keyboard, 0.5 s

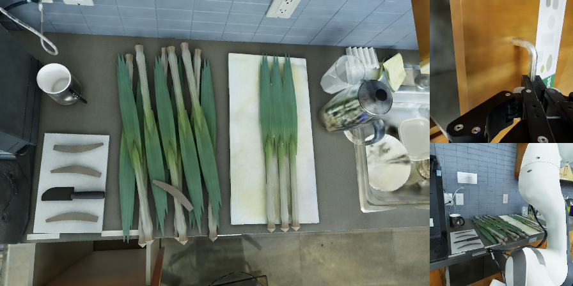R -218 972 -307, -2 70 71, 2 71 -70, 9. Camera 998, 14 97 18, 99 -14 0

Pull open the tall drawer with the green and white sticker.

> f1 s1 x9
